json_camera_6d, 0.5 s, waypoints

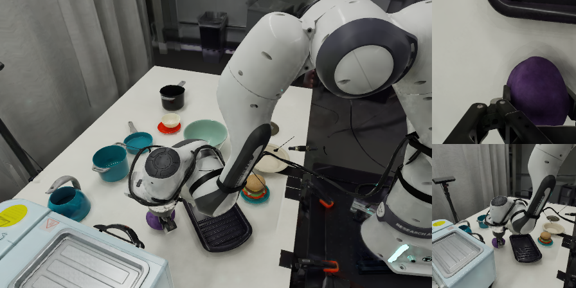R -163 220 847, -17 53 83, 49 77 -40, 59. Camera 751, 0 -76 -65
{"arm": {"position": [-0.163, 0.220, 0.847], "rotation": [0.855, -0.340, 0.392, 0.491, 0.774, -0.400], "gripper": 0.059}}

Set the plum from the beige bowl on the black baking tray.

{"arm": {"position": [-0.164, 0.223, 0.846], "rotation": [0.859, -0.336, 0.385, 0.484, 0.777, -0.403], "gripper": 0.019}}
